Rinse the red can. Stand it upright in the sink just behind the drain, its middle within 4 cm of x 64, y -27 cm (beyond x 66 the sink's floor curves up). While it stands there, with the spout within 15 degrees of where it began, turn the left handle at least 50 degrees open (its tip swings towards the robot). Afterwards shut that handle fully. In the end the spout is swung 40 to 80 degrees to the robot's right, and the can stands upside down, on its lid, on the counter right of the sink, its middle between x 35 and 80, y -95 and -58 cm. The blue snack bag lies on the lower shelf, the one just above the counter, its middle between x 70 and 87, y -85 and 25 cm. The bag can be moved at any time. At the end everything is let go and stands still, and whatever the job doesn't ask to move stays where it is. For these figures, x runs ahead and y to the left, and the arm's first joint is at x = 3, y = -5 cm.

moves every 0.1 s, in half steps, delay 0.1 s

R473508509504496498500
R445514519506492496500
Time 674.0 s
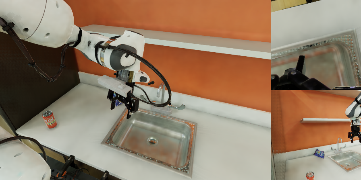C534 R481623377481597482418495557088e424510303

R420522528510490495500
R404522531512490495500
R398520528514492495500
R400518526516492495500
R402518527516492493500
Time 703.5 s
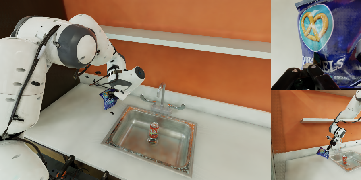C534 R460657451451577541584529545052e445529348

R468364424500522496490
R472352436500526496490
R479338451498528496490
R482332463498530496490
R484328469496530496490
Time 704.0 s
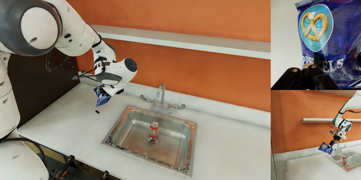C534 R455638439457578545589530534052e434516330

R482326473496528496490
R481324475496526498490
R481324477496522500490
R483324481496518500490
R489324483498516500490
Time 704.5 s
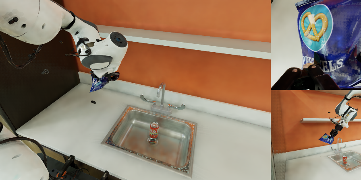C534 R453609434465580550594529518051e419510309

R495324490498514500490
R500322496500510500490
R504320504500508500490
R506320508502504502490
R507320512
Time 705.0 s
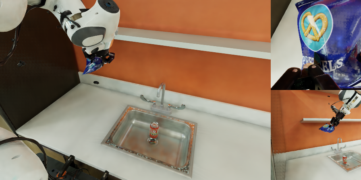C534 R450578430468579552594531512051e410510295

R511320513
R515324519502502500490
R519330525
R524352541
R531370556500502500490
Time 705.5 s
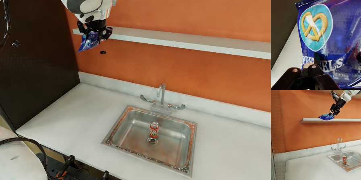C534 R450553431467577555594531513051e409511293

R542400578
R551424595
R549448587
R551464595498500502490
R548472601
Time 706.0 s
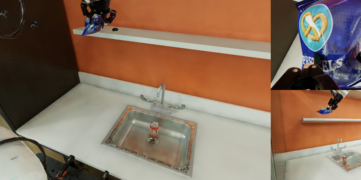C534 R454541440467576556594532513051e415510302

R548472607
R548474613
R549476617
R551478619
R541476594
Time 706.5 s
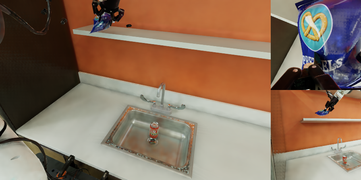C534 R462541455466576555594533513051e425511315

R541478596500502500490
R539478596
R539478596
R535478586
R530492572
